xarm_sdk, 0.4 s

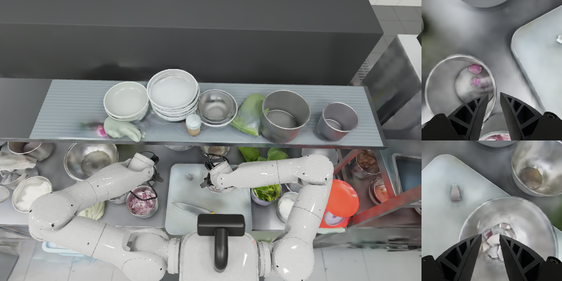R 360 17 114, 36 17 -92, 57 -82 7, 25. L 367 296 116, 29 2 -96, -42 -90 -14, 26. Camera -81 35 1244, 49 0 -87, 2 -100 2
right.set_servo_cartesian([359.9, 17.2, 114.4, 175.7, -23.0, 36.6])
right.set_gripper_position(235)
left.set_servo_cartesian([367.0, 296.2, 115.7, -171.5, -14.8, -27.0])
left.set_gripper_position(246)

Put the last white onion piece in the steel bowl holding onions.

right.set_servo_cartesian([376.9, 107.3, 102.1, 179.2, -20.8, 31.2])
right.set_gripper_position(402)
left.set_servo_cartesian([367.2, 296.4, 115.8, -171.5, -14.7, -27.1])
left.set_gripper_position(249)
